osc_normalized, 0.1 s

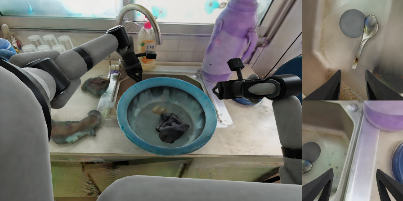R 545 -221 258, 70 20 -68, 26 -97 -2, 60. L 613 133 239, -4 -32 -95, -97 -23 12, 33. Base. Camera 65 61 667, 70 1 -72, 5 -100 3

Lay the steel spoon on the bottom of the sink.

[0.000, 0.000, 0.000, 0.000, 0.000, 0.000, -0.35, -0.005, -0.002, -0.004, -0.001, 0.005, -0.002, 0.24, 0.000, 0.000, 0.000]
